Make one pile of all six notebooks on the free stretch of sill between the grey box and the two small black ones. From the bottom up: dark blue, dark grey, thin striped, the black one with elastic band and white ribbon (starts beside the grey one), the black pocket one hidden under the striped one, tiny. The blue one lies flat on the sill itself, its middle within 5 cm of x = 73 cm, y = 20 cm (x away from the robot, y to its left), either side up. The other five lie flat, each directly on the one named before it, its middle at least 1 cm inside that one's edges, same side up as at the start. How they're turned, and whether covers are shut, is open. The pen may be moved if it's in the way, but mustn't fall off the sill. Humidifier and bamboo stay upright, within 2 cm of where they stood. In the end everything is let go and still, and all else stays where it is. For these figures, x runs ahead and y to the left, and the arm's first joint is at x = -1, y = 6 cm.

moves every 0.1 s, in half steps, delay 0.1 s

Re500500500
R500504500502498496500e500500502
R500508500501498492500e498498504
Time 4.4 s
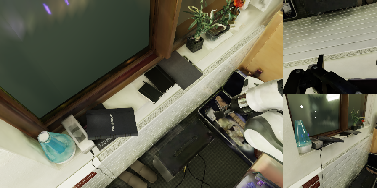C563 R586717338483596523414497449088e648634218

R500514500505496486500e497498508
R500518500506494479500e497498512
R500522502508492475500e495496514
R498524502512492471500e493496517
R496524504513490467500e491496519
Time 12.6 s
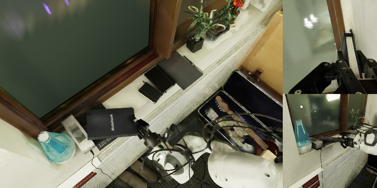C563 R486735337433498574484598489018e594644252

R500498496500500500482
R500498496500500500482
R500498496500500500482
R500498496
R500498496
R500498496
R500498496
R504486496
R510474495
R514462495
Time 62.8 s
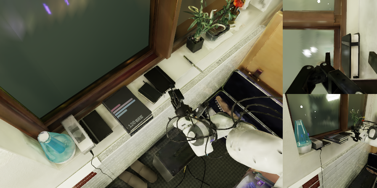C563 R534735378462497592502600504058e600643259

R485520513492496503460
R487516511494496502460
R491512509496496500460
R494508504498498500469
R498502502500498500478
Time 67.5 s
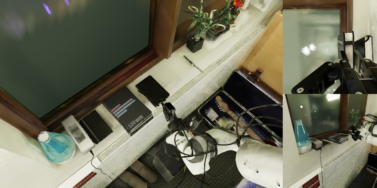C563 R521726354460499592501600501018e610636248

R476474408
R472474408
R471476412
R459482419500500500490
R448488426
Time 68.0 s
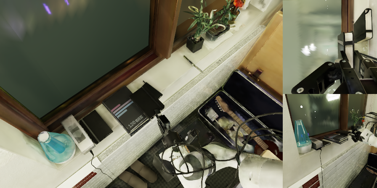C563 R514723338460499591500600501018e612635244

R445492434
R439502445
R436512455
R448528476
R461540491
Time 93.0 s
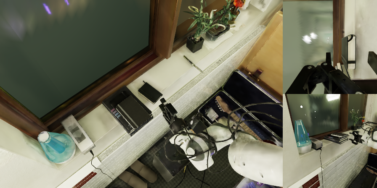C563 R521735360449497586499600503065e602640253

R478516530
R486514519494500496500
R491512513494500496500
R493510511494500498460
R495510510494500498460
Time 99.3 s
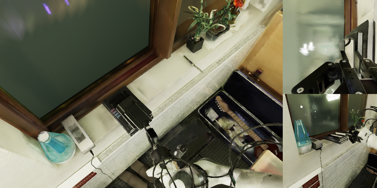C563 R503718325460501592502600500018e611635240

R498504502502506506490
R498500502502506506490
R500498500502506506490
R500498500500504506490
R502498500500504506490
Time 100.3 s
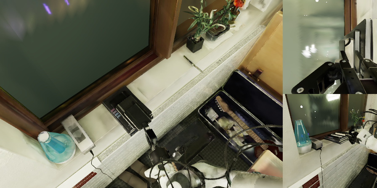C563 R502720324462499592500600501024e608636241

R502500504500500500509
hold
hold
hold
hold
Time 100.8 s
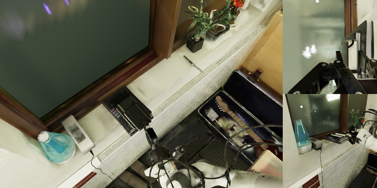C563 R502720325462499593500600501033e609635240

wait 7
R511500485
R522498472
R533494459
R542486452
R544480450
R544478454
R539480461
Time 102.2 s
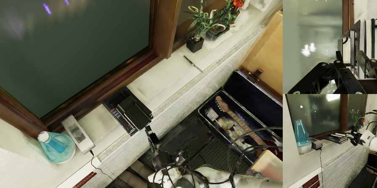C563 R506720318461499592501600501033e612634239

R533480467500504500533
R530482473500504500533
R526480476502504500531
R526480476502504500522
R524482476502504498514
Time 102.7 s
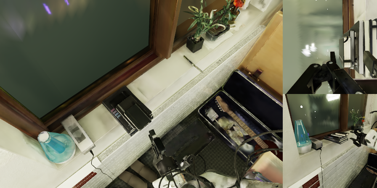C563 R509719314460499592499600501061e616633238

R522482478502504498505
R521484482
R517486487
R515486491
R513488493
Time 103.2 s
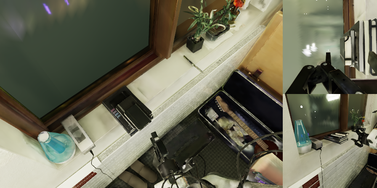C563 R510719313460499592499600501066e618633237

R513488493
R513488493
R511488493
R508490495
R506494500
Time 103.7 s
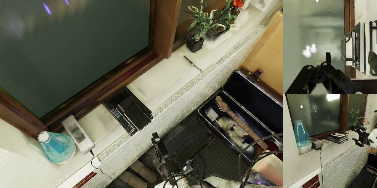C563 R511717311462499592500600501066e619633237

R504498502
R500502504
R498504504
R498504502
R496502502
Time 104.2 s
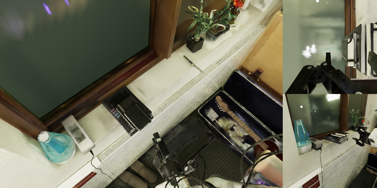C563 R512717311462499593500600502066e620632236

R496502500
R496502500
R496502500
R496502500
R496502502
R496502502
R496502502
R496502500
R496502500
R496502500
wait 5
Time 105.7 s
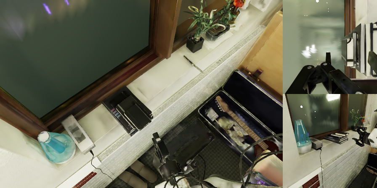C563 R512717312462499593501600502066e620633237

done
